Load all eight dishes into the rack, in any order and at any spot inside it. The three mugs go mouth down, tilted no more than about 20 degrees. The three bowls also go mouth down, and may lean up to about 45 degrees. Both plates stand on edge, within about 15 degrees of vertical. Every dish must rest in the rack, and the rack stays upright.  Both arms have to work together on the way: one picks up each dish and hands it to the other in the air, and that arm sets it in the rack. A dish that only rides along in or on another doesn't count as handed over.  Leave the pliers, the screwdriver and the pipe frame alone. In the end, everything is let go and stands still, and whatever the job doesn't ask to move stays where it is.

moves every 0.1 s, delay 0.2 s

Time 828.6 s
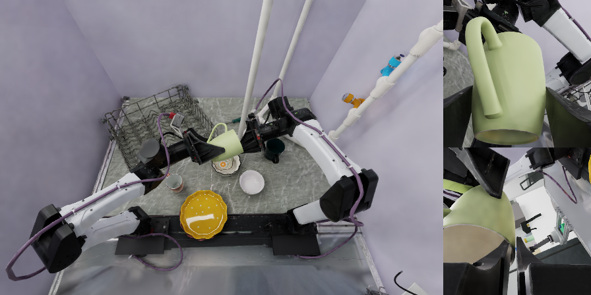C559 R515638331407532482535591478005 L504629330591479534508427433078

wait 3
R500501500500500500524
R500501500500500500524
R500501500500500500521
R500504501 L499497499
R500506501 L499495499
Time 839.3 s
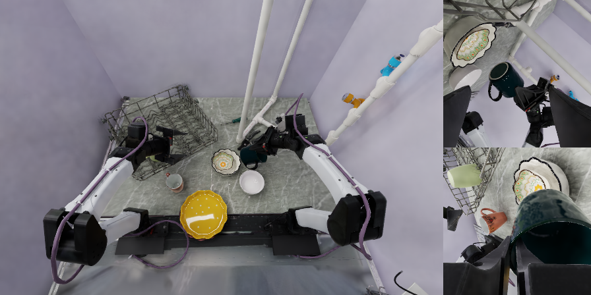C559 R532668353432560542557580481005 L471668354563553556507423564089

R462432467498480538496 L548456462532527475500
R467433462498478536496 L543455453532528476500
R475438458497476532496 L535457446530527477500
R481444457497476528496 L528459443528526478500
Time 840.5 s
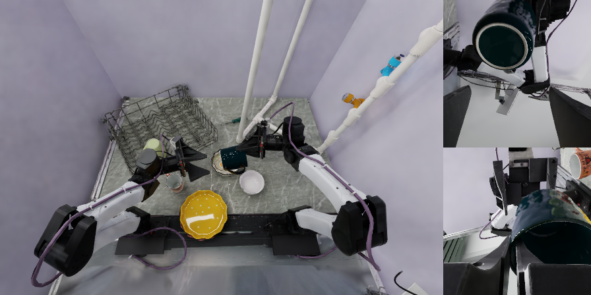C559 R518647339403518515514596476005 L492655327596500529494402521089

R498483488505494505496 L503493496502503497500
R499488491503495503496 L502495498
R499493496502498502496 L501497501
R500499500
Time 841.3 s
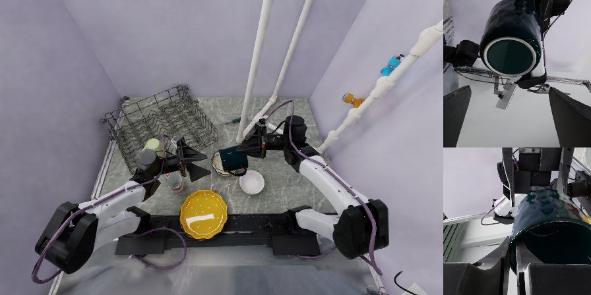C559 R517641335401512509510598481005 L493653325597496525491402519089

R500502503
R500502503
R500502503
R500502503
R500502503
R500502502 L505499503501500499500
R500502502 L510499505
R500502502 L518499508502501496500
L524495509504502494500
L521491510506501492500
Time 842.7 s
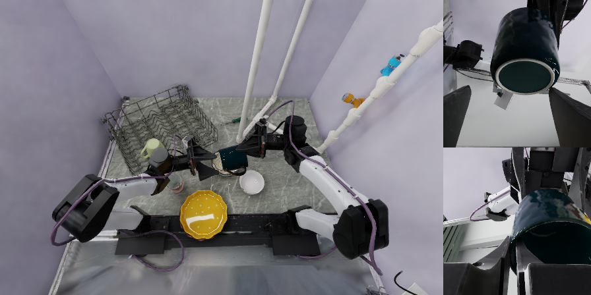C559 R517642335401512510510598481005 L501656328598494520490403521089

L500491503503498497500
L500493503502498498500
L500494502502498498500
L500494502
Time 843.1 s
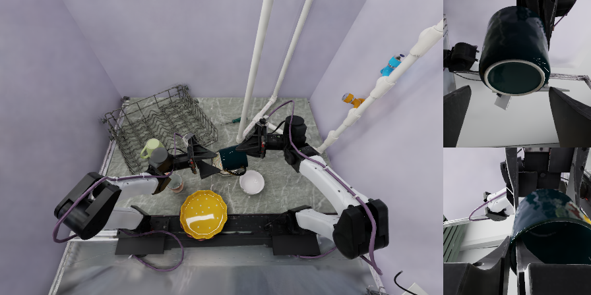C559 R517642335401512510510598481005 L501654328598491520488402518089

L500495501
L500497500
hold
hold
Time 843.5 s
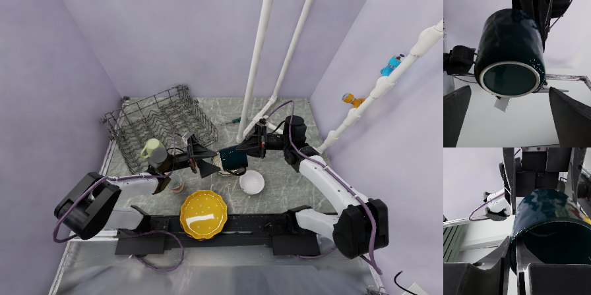C559 R517642335401512510510598481005 L501653329597490522486402516089

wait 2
L503500500
L506499501
L511499502499501500500
L514501505
L516504507498501501500
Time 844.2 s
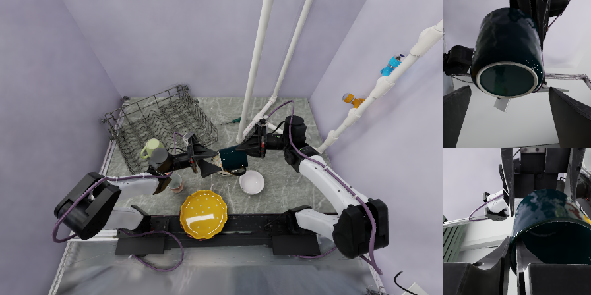C559 R517642335401512510510598481005 L502652328597489521485402516089

L516505507
L513502506499501501500
L510502505
L505502505
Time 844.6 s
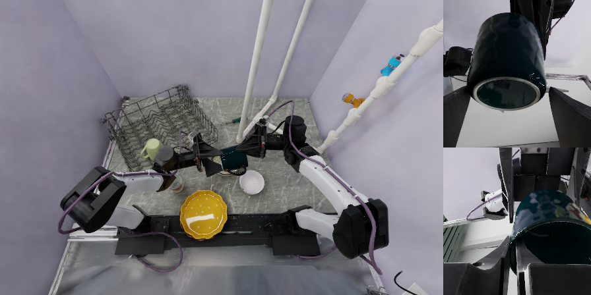C559 R517642335401512510510598481005 L507652329598489519486403517089

L503502504
L502502503
L501502503
L501502503
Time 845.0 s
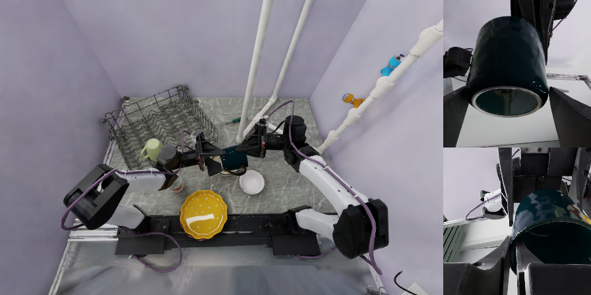C559 R517642335401512510510598481005 L509652330598489518486403517089

L501502503
L501502503
L501502503
L500502502
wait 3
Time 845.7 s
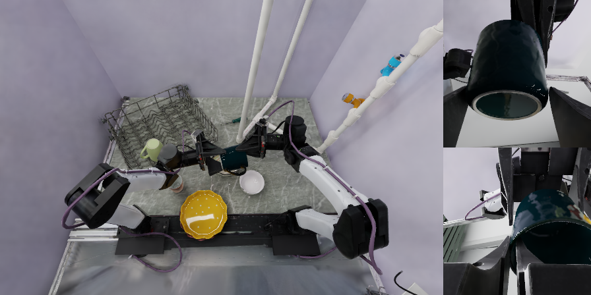C559 R517642335401512510510598481005 L509652331598489519486403518089

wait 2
L500501500500500500460
L500501500500500500460
L500500500500500499460
L499500500500500499460
L499500500500500499460
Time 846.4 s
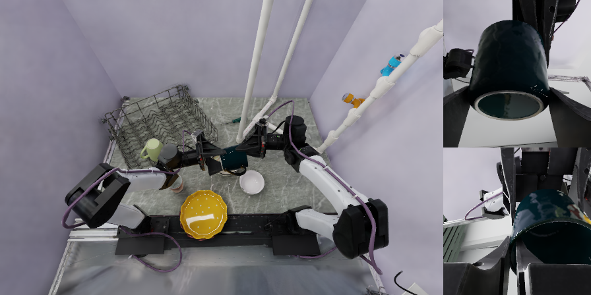C559 R517642335401512510510598481005 L509653331598490519487403518085

L499499499
hold
hold
hold
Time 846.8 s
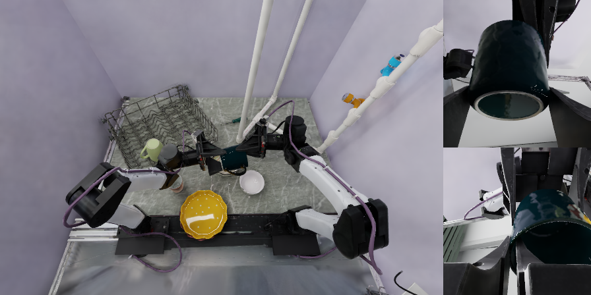C559 R517642335401512511510598481005 L509653331598490519486402517085

R500499499500499500524
R500499499500499500524
R500499499500500500522
L499498499
L499498499
L499497499
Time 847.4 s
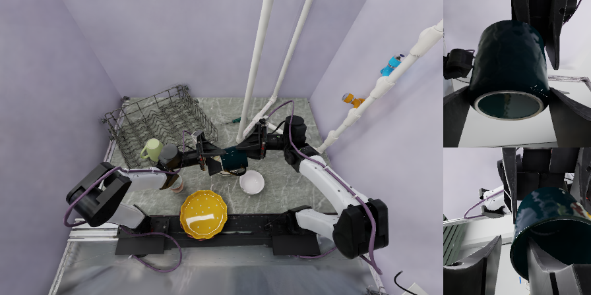C559 R517642335401512510510598481028 L509653331598490519487403518085

L499497499
R507500501 L500496500
R514500501500500499500 L500496500
R525499499 L493497503501499500490
R534496497 L486498506
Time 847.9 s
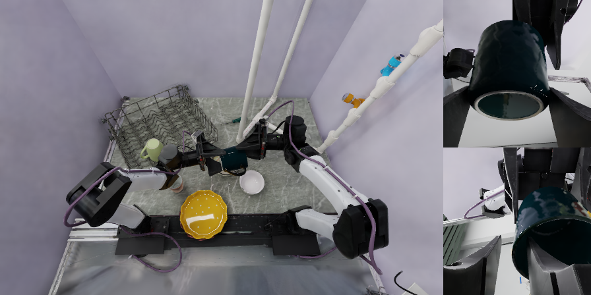C559 R517642335401512509510597480029 L509653331598490519487403519085

R531494496501499499500 L479500518498496502490
R524493493500498498500 L473500529496493503490
R512497492499497497500 L476500545492489505490
R505501494497497497500 L481501557488487508490
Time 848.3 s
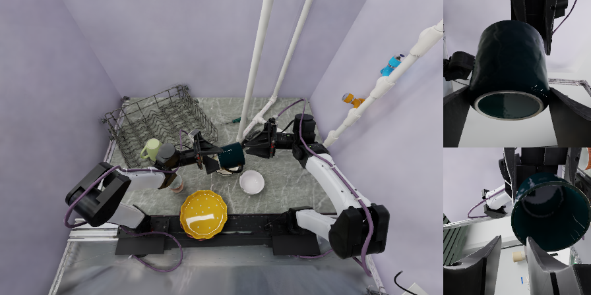C559 R526641337402514513511597479029 L504654336597491524486403519085

R499505498495497495500 L485500568485485510490
R495507501493498493500 L485499576483482511490
R483511505491499484500 L479508579480479513490
R471517507488500476500 L474517579477478515490
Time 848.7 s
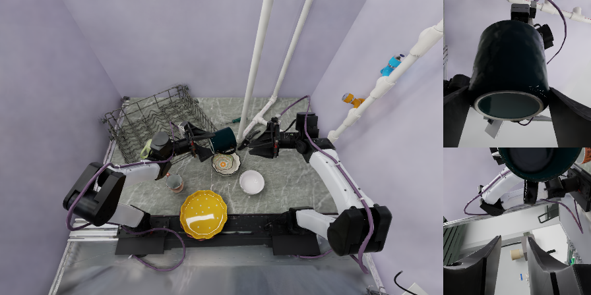C559 R527640336402517510515596477029 L498652351592498538487404525085

R462526505487500466500 L465522574475478517490
R461534503487501460500 L459521569475478517490
R465541500490502455500 L452520559475478517490
R470545498493503453500 L447519551475479517490
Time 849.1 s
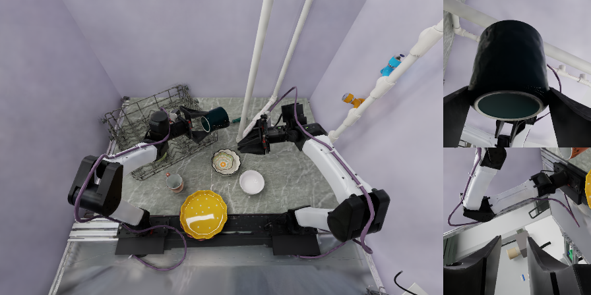C559 R515642337409541502538587470029 L488654379578519560490410542085

R470549499497503453500 L442520540474480518490
R469551502500503453500 L438521532473481518490
R463555504505503454500 L434525520471482517490
R458557506510502456500 L432530511470483516490
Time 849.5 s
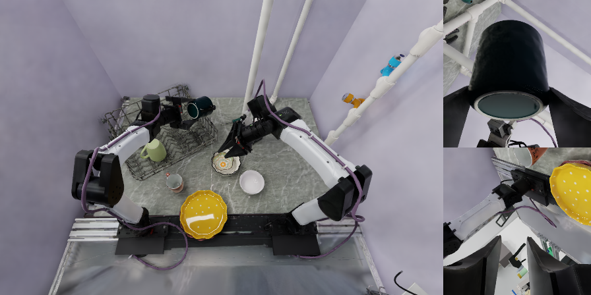C559 R500652335432573497571565471029 L471657396556543570489419558085

R456558501515502459500 L430537500468484516490
R456557498519501462500 L429541493467485515490
R459555493523501465500 L429540482466486514490
R460552490526500468500 L430538474466487513490
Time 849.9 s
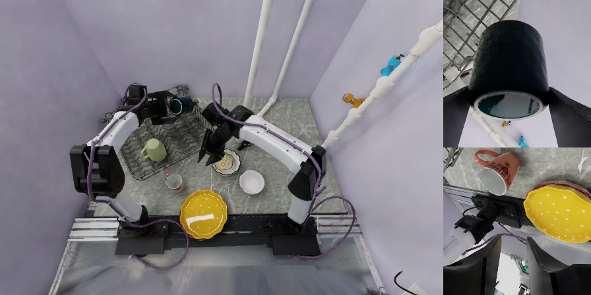C559 R481668332462593502591538482029 L448665402533567566485434574085

R469546489527501473500 L431533464465489512490
R476540489526501477500 L433529456464490510490
R492527498521502483500 L437525447462491508490
R501514507517504488500 L440523438461492507490
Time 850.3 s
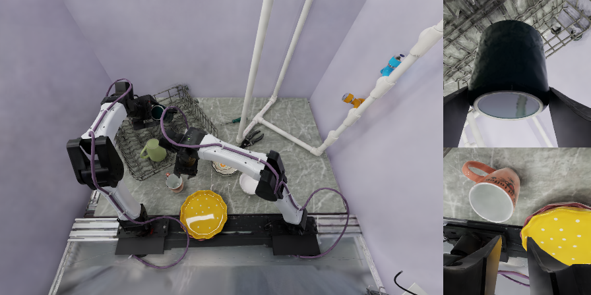C559 R464683323484597520598518495029 L424675399512586549477454586085

R510506513512505491500 L449518431460494504490
R512501516509505493500 L456513427461496502490
R510502513506504494500 L471507433466498500490
R510504511505503494500 L483503440471500498490
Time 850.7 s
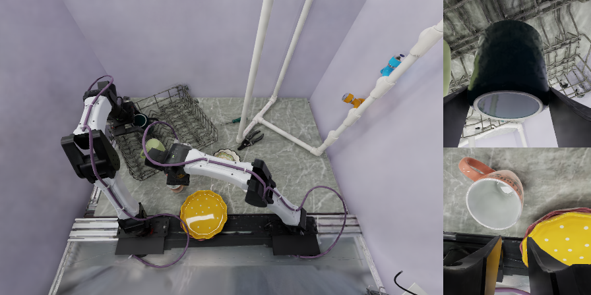C559 R461685321489595530599513497029 L403681388499597523468477592085

R510505510504503494500 L498500452478502496490
R510506510504502494500 L507498463483504495490
R509505509504502495500 L511498471487504494490
R506503507503502497500 L510497475488504494490
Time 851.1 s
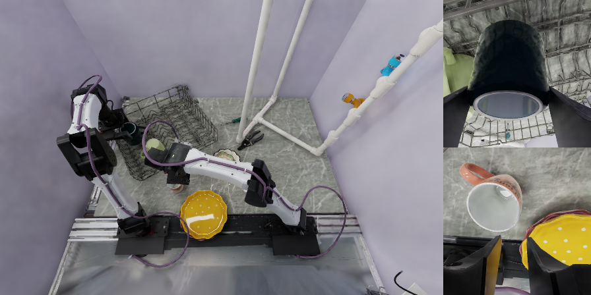C559 R462686322491594532599510496029 L396682379495600509465490593085

R504500505 L510497477489504494490
R502500503 L510497477490504494490
L510498477490503494490
L510500477490502495490
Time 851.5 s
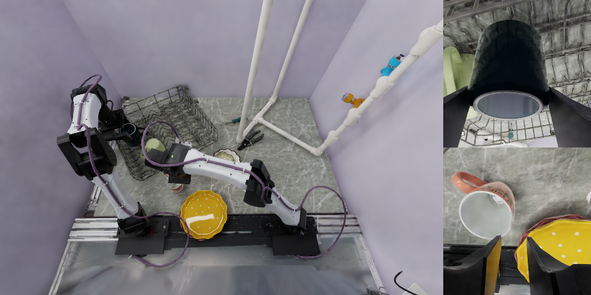C559 R464686324494594535600508495029 L396682379496600507467492594085

L508499480492501495490
L507500485494500496490
L505500489495500497490
L504500493497499498490
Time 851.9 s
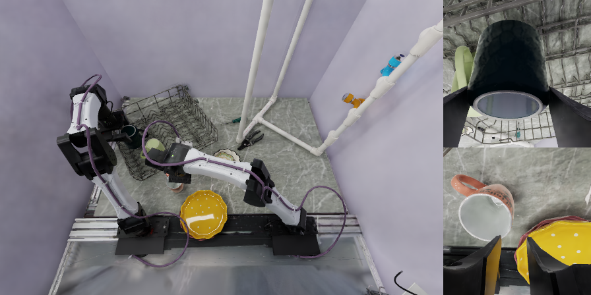C559 R464686324495594535600508495029 L397682375498600502469498595085

L503500496
L502500499
hold
hold
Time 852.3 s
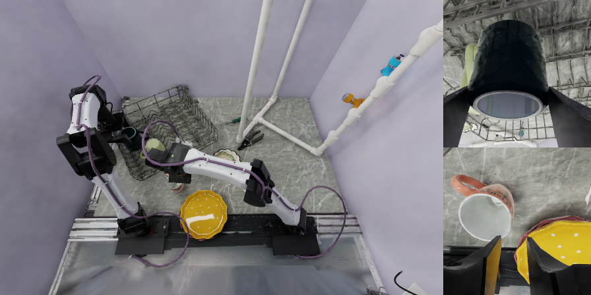C559 R464686324495594535600508495029 L398682373500600499468501595085

hold
R498505498 L500505501
R496510498499500500500 L499510501
R494518500 L499519500
R491523501498499501500 L499528499
R491528503 L498528500
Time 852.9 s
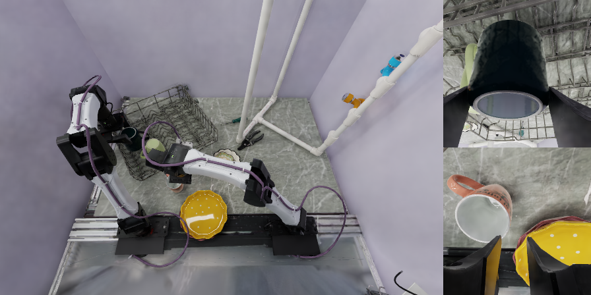C559 R464688324495594535600507494029 L398683373500600498468502595085

R491528505 L497523502
R492524505 L496516504503499501490
R492519504 L496512503503499501490
R492512502 L497508502
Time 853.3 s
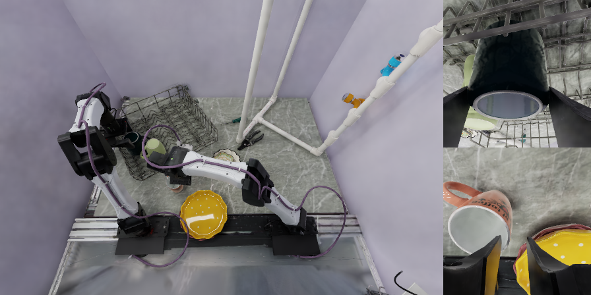C559 R464694325496594534600506494029 L399690372501600497468503595085

R493508500 L498505501
R495506499 L499503500
R497506498 L499502499
R497506498 L500502498
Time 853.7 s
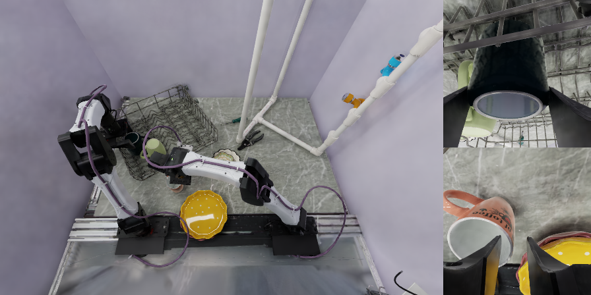C559 R462696326495594534599508493029 L398692373501600498468502595085

R497506498 L500502498
R498505498 L500501498
R499504499
L499497501
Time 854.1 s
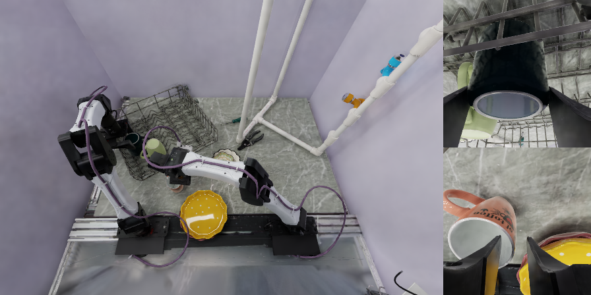C559 R462698326495594533600507494029 L398693372501600498468502595085

L499496501
L500496500
L500496500
L500497500
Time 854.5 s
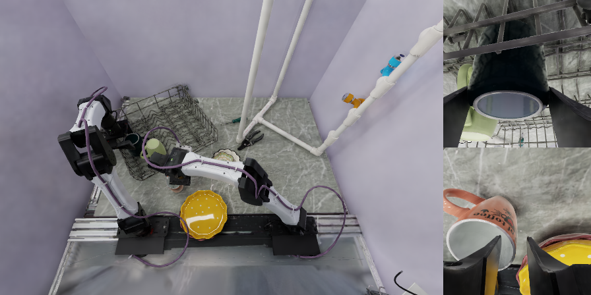C559 R462698326494594533600508495029 L398693373501600498468502595085

L500498500
hold
hold
hold
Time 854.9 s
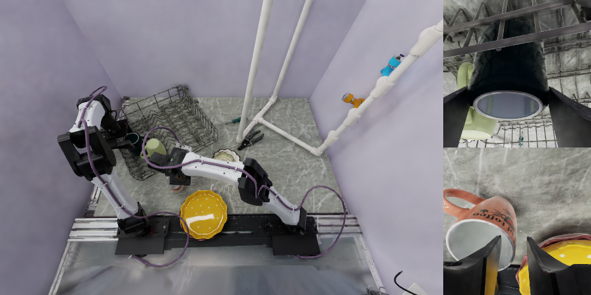C559 R462698326495594533600507495029 L398693373500600499468501595085

hold
R500499500501501500472 L500500500500500500514
R500499500501501500472 L500500500500500500505
R500499500501501500482 L500500500500500500505
R499498500
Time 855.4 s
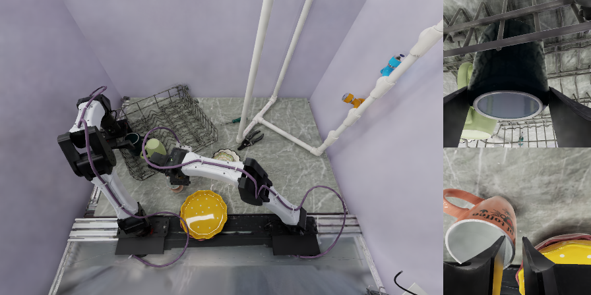C559 R462698326495594533600507495005 L398692373501600499468501595088

R499498500 L499505500
R499498500 L498506499
R499494501 L500499499
R499489502500501501496 L501492499499501499500
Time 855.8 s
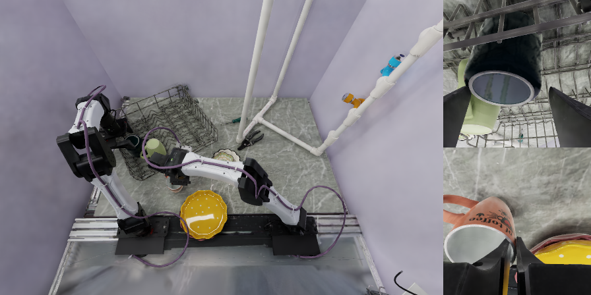C559 R462698326495594533600507495005 L398691373501600501468500595088

R503478504498502503496 L510479497503503497500
R505467506495503504496 L517465497508505494500
R510459510491506509496 L531456492516510490500
R515451514487509513496 L543450487522515487500
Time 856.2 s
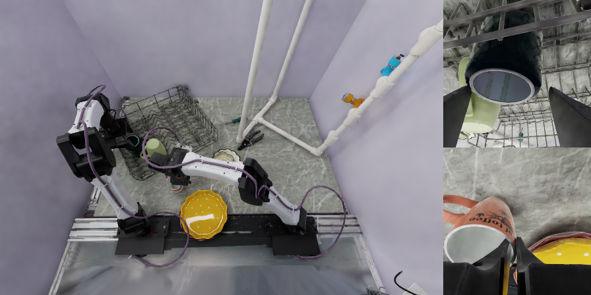C559 R463697326497595531600505494005 L399689373502600502468499595088

R524449514482512517496 L555454479526520485500
R530444511479513521496 L559460478530523483500
R533442505477513525496 L561467478532526484500
R530442502477512529496 L561469478535527484500
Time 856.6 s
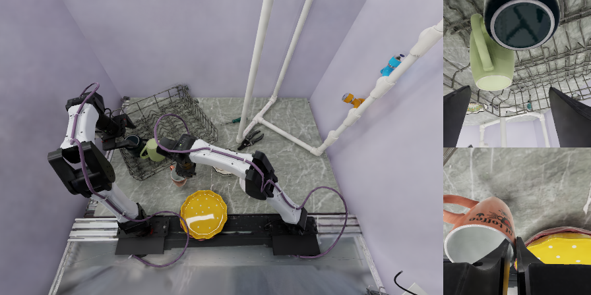C559 R471690332493598519597511481005 L412674365516596523477481596088

R525444498478511532496 L560471481537528486494
R522445496479510534496 L560471483539528487494
R519447494480509535496 L560470490540528489494
R516447493481509537496 L562470496541527490500
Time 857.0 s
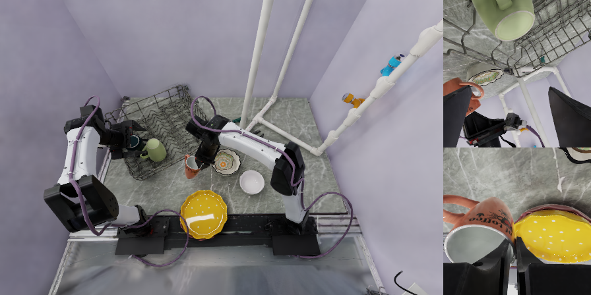C559 R486679336476597502589523460005 L428666355535582545491455589084

R511448495483508538496 L563465500541526489500
R508448497484507540496 L563462502541524489500
R504448501486506541496 L562457497539524486500
R503447504487505543496 L560454491538524485500
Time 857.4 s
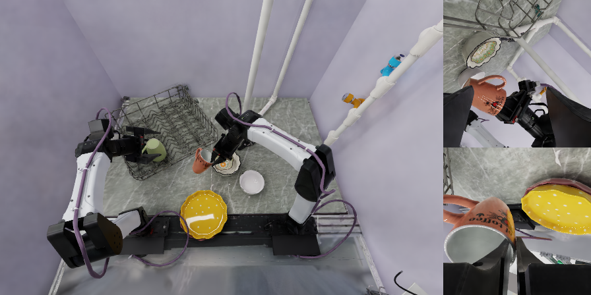C559 R496672336455589492576533444005 L444661351551563559504430572082

R504445506488503543496 L557453480536525483500
R507442506490502544496 L554453471534525483500
R512440504492500545496 L552456466531525484500
R517439501494498545496 L550459464529525485500
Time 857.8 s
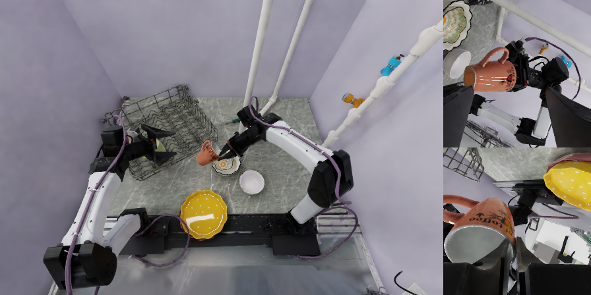C559 R502665340428569489554544428005 L463650345573532561505409542082

R520439497496496543496 L548467475523521487500
R521441494499494540496 L547474485518517490500
R518447491501493534496 L539480496514510493500
R514452488502492529496 L531485504511504494500
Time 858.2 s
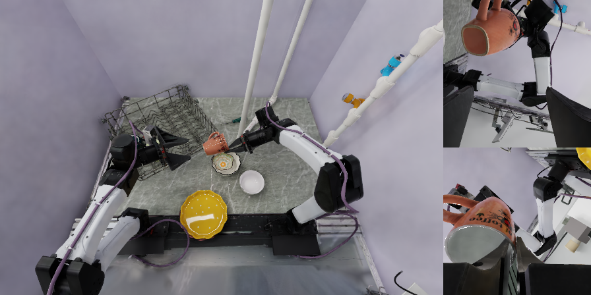C559 R508659343413548491535550421005 L477643335587512548501403523082

R508459488504491523496 L517490509508499496500
R504465487504492518496 L509492509506498497500
R503470488504492515496 L504492506506498498500
R503473489504493513496 L503494504505499498500
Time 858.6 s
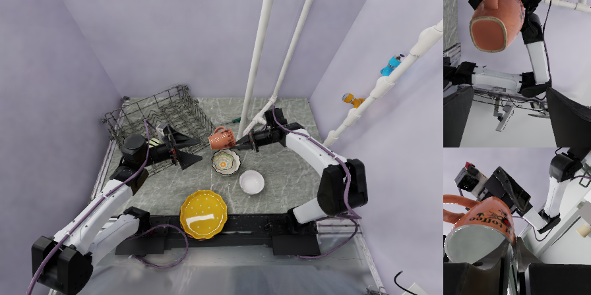C559 R512653344406532491526554420005 L486640334591506542499402518082

R503474489504493512496 L504496503504500499500
R503474490504493512496 L504496503504500499500
R503476490503494511496 L504498502503500499500
R502480491503495509496 L502498502
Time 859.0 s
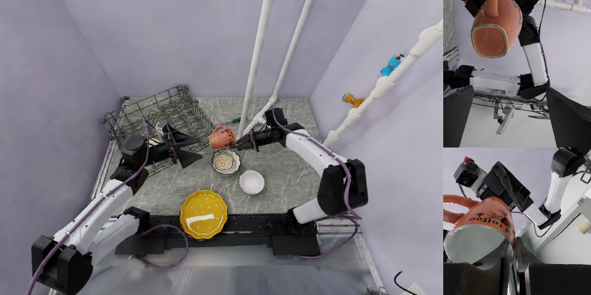C559 R512651343405529489525555421005 L486639335590504543497401515082

R501485493502495507496 L501498501
R501491495500496505496
R500496498498498502496
R500499500 L500502500
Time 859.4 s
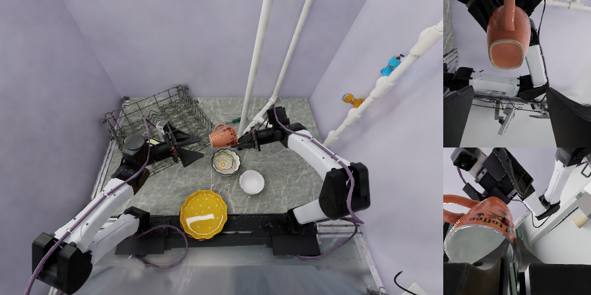C559 R512646341403522487524560423005 L487638335590502543496401512082

L500502500
R499502502 L500502499
R499502502 L500502500
R499502502 L500502500
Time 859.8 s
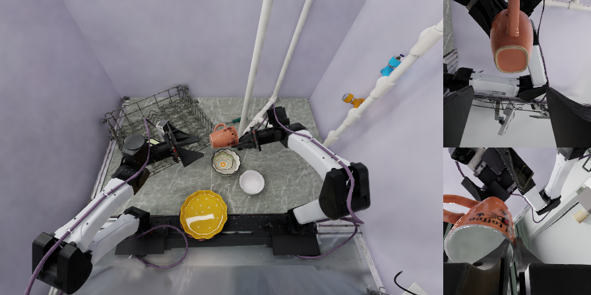C559 R512645340403521485524559423005 L487638335590502543497401513082

R500502502
R499502502
R499502502
R500502502
R500502501
hold
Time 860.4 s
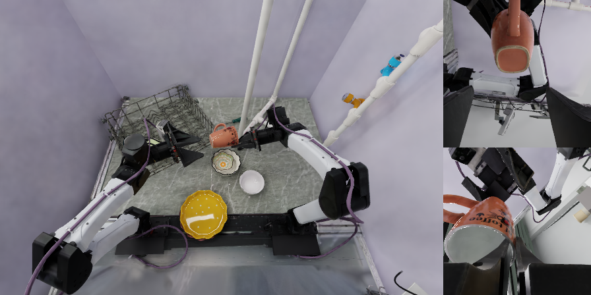C559 R512645341403521485524559423005 L487638335590502543497401513082

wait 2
L502501501500502500500
L505500503
L510499507500504500500
L515495508501506500500
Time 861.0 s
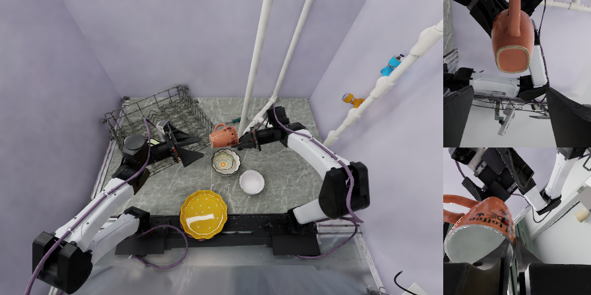C559 R512645341403521485524559423005 L487639336590503543497401514082

L518489509503507499500
L519481509506507498500
L520475507508506497500
L520474506509505496500
